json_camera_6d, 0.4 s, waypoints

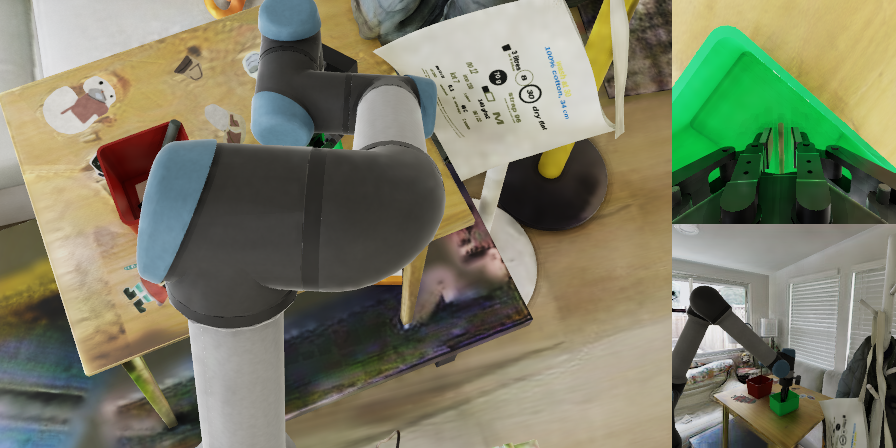R -44 -112 1355, 5 51 86, 82 48 -33, 18. Camera 1744, 0 -42 -91
{"arm": {"position": [-0.044, -0.112, 1.355], "rotation": [0.577, -0.718, 0.390, 0.816, 0.477, -0.328], "gripper": 0.018}}

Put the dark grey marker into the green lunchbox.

{"arm": {"position": [-0.044, -0.157, 1.258], "rotation": [0.577, -0.717, 0.392, 0.816, 0.476, -0.329], "gripper": 0.025}}
